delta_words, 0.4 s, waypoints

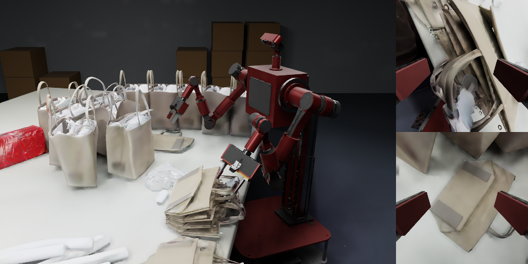R -176 703 2173, -53 83 -17, -34 -3 94, 92. L 125 711 1318, -53 83 -18, -74 -34 59, 92. Camera 900, 0 34 94, 100 0 0

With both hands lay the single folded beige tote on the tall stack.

R left 123 down 16 away 94 tipaway 7 ccw 6 tipright 2 L left 1 up 2 near 1 tipaway 0 close 1
